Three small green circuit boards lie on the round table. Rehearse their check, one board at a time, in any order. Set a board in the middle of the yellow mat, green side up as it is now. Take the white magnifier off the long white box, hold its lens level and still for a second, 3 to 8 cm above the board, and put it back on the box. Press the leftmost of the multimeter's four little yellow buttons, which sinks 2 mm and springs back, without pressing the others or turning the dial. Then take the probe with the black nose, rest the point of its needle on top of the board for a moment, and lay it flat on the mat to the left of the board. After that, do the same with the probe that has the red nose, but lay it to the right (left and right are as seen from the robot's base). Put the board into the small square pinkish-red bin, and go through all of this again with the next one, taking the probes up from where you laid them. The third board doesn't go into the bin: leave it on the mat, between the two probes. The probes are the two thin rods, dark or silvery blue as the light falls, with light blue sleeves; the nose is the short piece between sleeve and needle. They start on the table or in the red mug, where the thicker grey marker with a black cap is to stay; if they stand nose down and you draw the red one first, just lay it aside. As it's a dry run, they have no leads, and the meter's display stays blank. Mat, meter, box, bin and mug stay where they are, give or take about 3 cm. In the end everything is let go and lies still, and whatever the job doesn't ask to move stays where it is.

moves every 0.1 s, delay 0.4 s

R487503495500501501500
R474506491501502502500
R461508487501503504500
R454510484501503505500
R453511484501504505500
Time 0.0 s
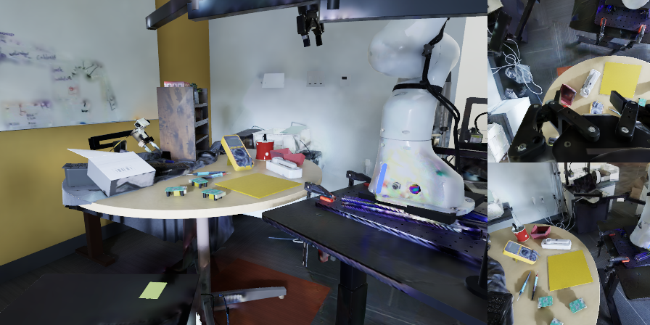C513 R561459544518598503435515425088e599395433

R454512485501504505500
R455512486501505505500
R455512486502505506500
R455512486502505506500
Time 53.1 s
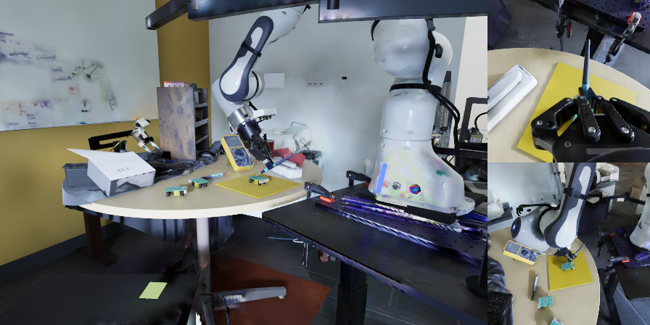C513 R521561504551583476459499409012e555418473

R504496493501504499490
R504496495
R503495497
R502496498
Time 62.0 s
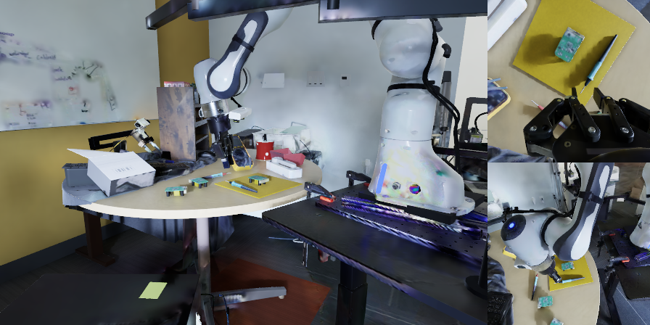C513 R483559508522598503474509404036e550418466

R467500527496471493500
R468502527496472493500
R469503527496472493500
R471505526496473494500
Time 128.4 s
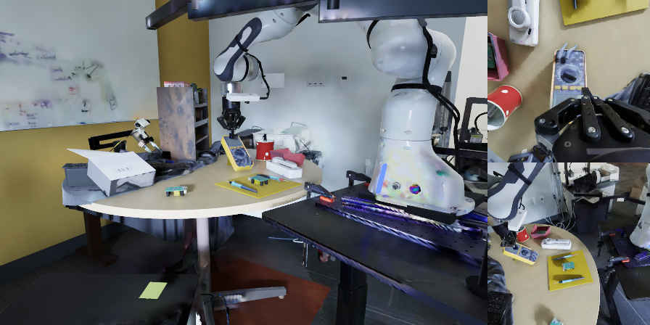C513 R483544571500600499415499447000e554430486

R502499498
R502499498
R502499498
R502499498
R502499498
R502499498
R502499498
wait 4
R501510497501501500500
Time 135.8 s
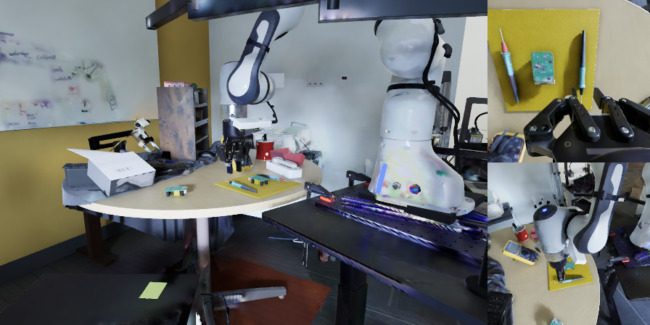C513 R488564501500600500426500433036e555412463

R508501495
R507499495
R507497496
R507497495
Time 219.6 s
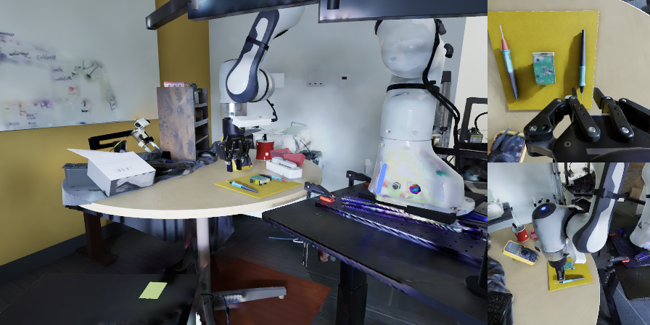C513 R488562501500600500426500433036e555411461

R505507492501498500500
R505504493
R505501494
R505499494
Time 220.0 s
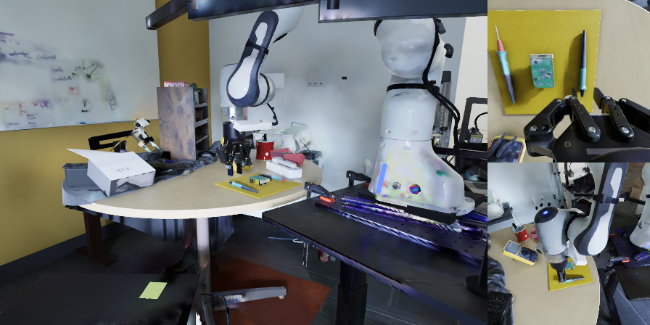C513 R489565500500600499426500433036e554413462

R505498495
R505498495
R505497496
R504496497
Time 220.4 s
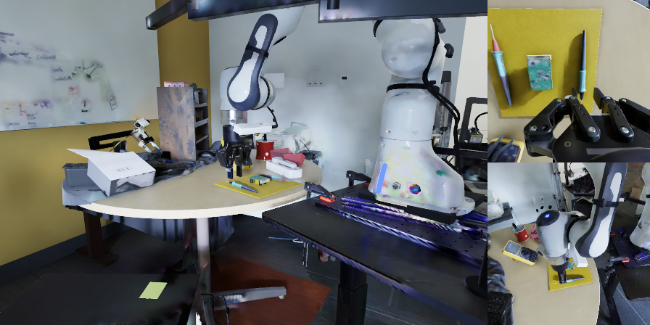C513 R488567500500600500427500432036e552414463

R502496498
R501496499
R500497499
hold
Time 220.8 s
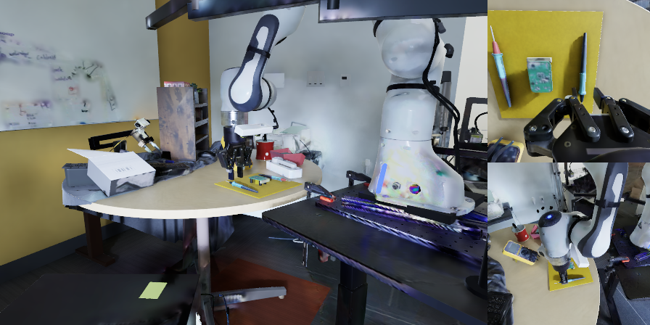C513 R489568499500600500427500432036e553414463

hold
hold
hold
R502510497499499500500
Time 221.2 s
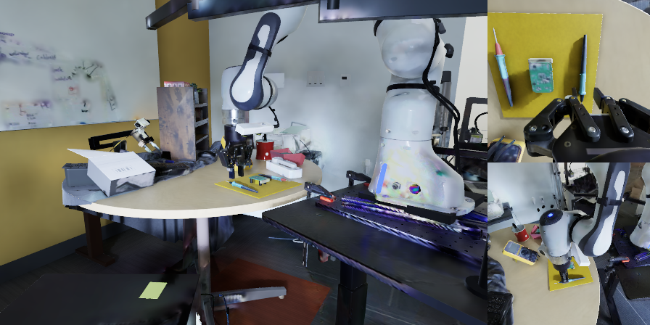C513 R490567499500600500427500432036e553413462

R504519495499498500500
R504523495
R502525497
R500522499
R499518501
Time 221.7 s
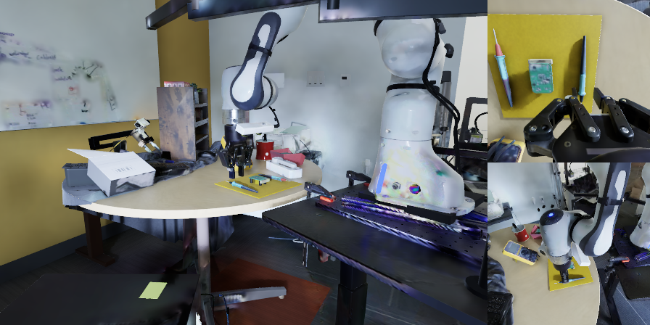C513 R490567498500600500427500431036e553413462

R498512503
R497509504
R497507504
R497506504
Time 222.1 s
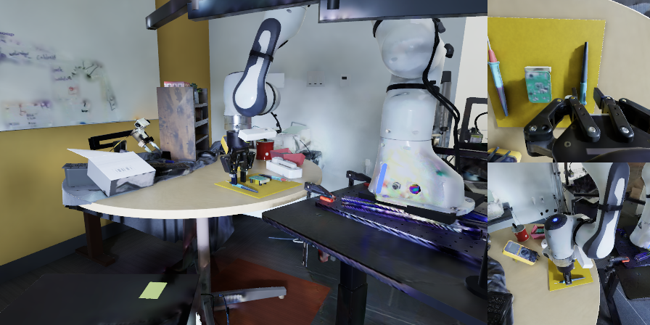C513 R492571496500600500428500431036e552415464

R497506504
R497506504
R497506504
R497505504
R498503504501499500464
R499501503501499500464
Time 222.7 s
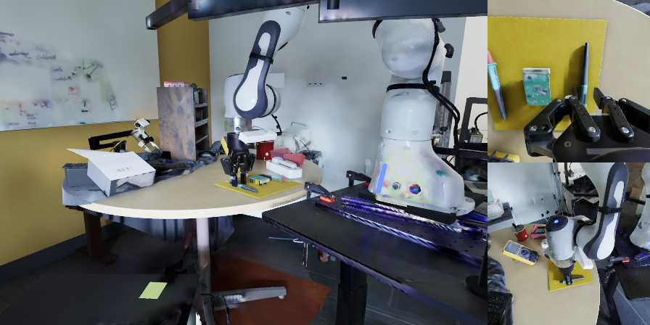C513 R492573496500600499428500431036e551416464

R499500502500499500467
R500499500500500500477
R500499500500500500487
R500499500500500500489
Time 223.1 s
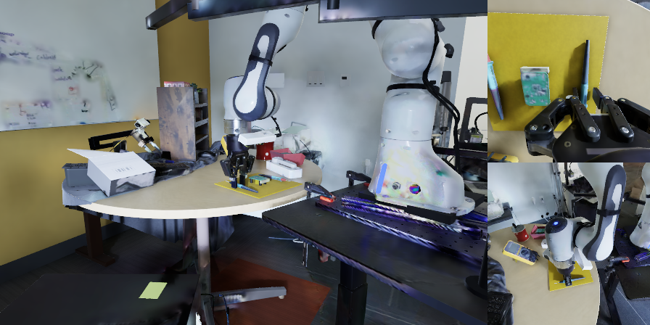C513 R491575496500600500428500430028e550417465

R501486500498500498489
R503472499496500496489
R513463499491500491490
R521455498486500488490
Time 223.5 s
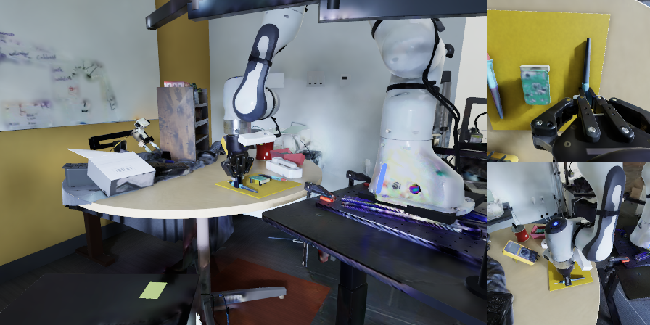C513 R491575497500600500428500430012e550417465

R531456497483501486490
R537461497481501485490
R542469495480501485490
R541477493480501486490
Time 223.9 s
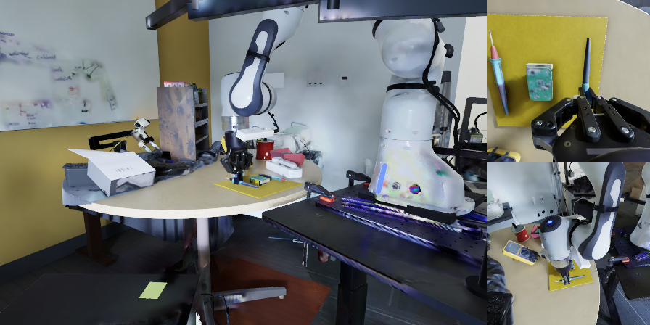C513 R492571497505600497428502430012e552415464

R529484492484501490490
R524489492486501491490
R520493491487501492490
R519495492487501493490
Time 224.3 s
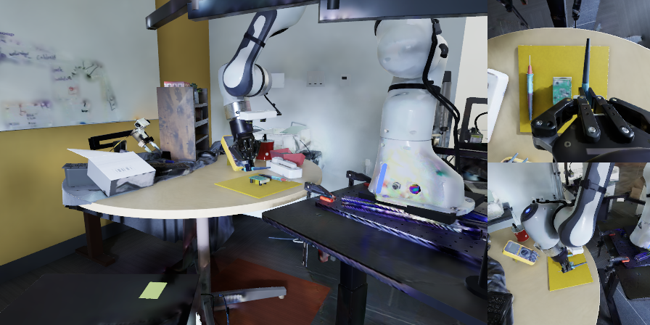C513 R504561499522596481428503431012e557412465

R517497494488501494490
R512498495490501496490
R508500495491501497490
R505502494492501497490
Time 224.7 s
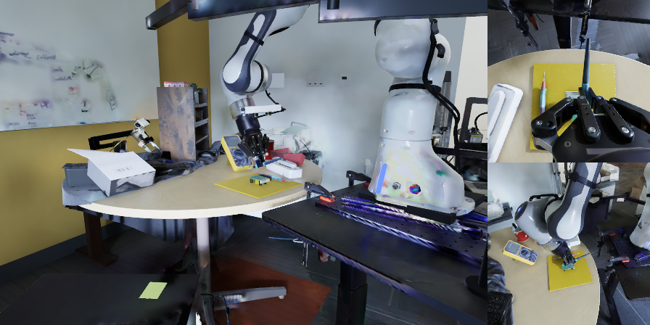C513 R512557499532590471428503431012e559412467

R504503494492501497490
R504504495493501498490
R504505495493501498490
R504504496493501498490
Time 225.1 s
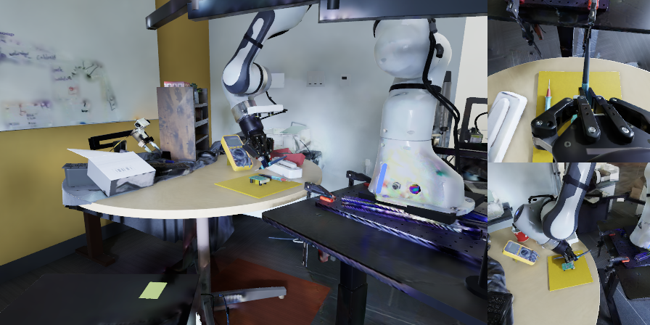C513 R517558499536587466428503431012e558414469

R503501496494501498490
R501499496494501499490
R500497496495501500490
R500496496496501500490
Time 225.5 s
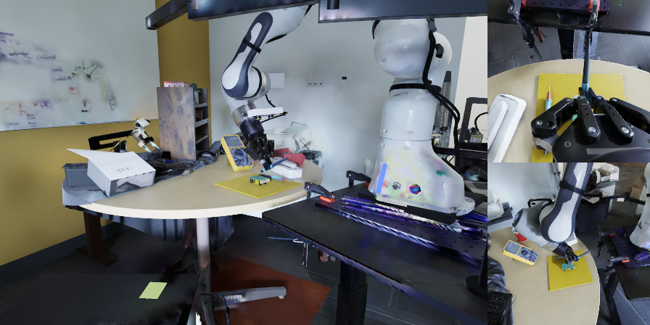C513 R518560498538585463428503431012e556416471

R500495495496501500490
R500495495496501500490
R499496495496501501490
R499497497497501501490
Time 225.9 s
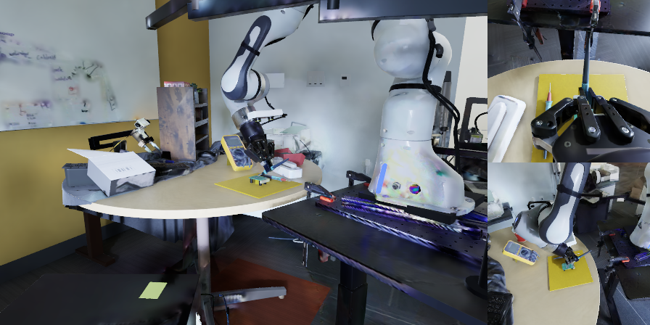C513 R519561498540583461428503431012e555417473

R499499497
R499499498
R499500498
R499500498
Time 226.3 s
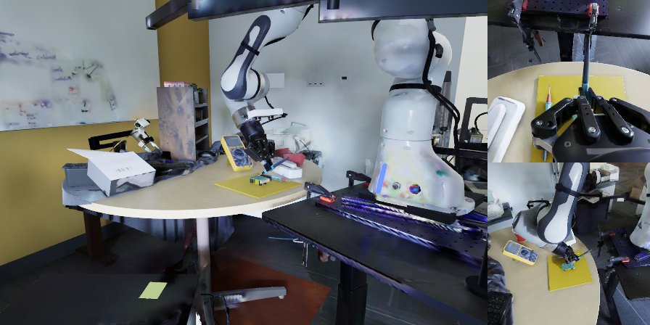C513 R519560498540582459427501431012e556417473

hold
hold
hold
hold
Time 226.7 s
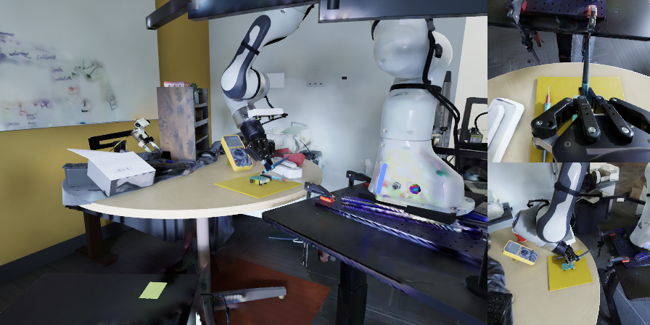C513 R519560497539582458427500432012e556417473

R500503500
R500506500
R500509500
R500509501
R499507502
R498505503
R497504503
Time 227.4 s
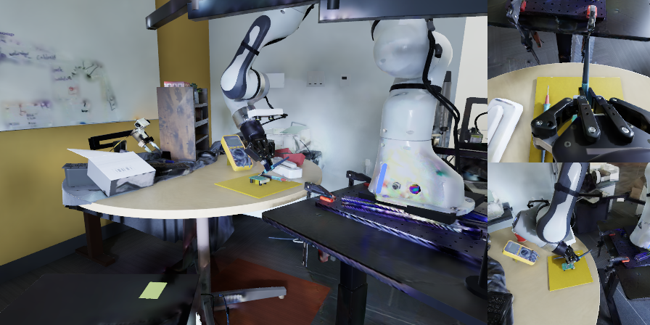C513 R519561497539581457427499432012e556418473

R497504503
R497504503
R497504503
R497504503
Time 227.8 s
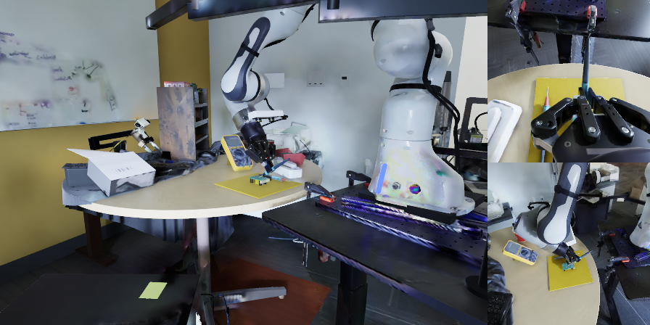C513 R519562496540581457427499432012e555418474

R497504503
R497504503
R497504503
R497504503
R497504503
R490494503505500504490
R483484502509500507490
R469486501515500513490
R464486495518500515490
R463492489520501516490
R464498485520501516490
R469506485519501516490
R476511487518501514490
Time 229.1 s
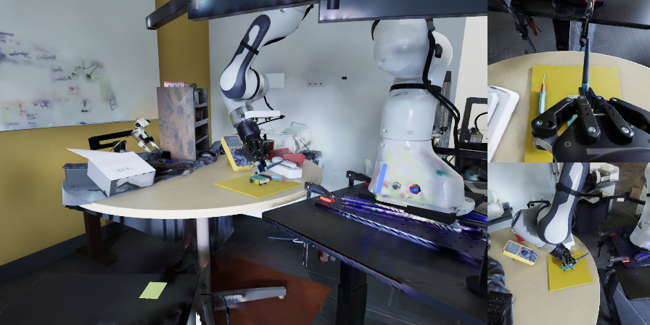C513 R511562500532588464428498431012e556417472

R486510490515501510490
R496511493512501508490
R501512497510501506490
R504513499509501504490
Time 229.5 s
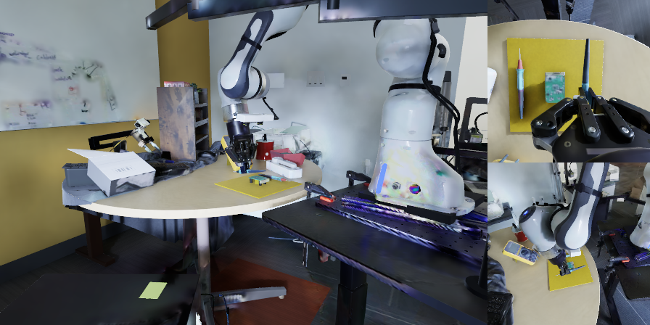C513 R496564498514598482428498431012e556414467

R506513499508500503490
R505510498506500502490
R506508497504500500490
R507507497
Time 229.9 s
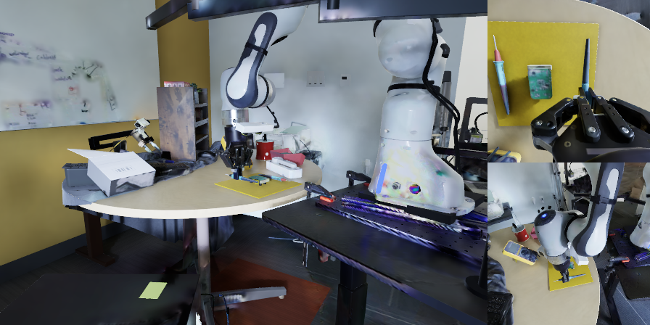C513 R491568497502600494427497432012e554414465

R507507498
R506505498
R506504498
R505504498
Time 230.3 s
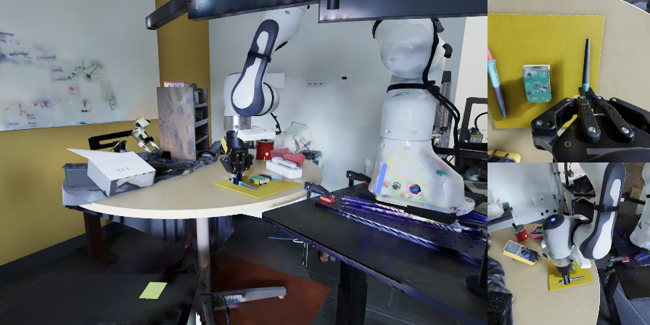C513 R491572497499600498427498432012e551416465

R505502499
R505501499
R505500499
R505500499
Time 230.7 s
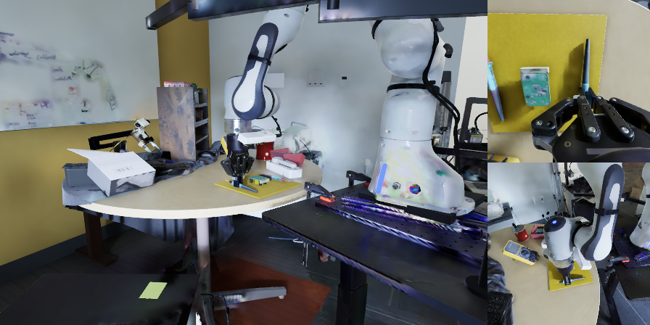C513 R491574497499600498427498432012e550417466

R505500499
R505500499
R505500499
R505500499
R505500499
R505500499
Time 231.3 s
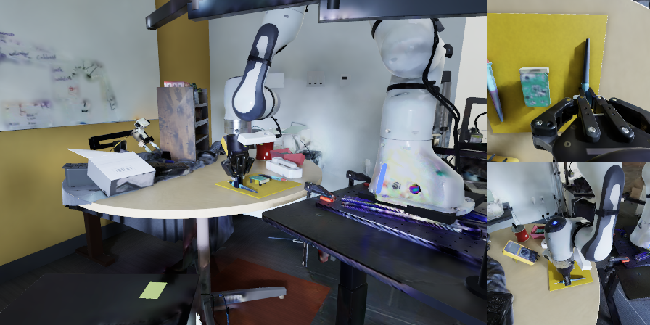C513 R491575497499600499427498432012e550417465

R503499500500500500525
R500499500500500500525
R500499500500500500524
R499499499500500500515
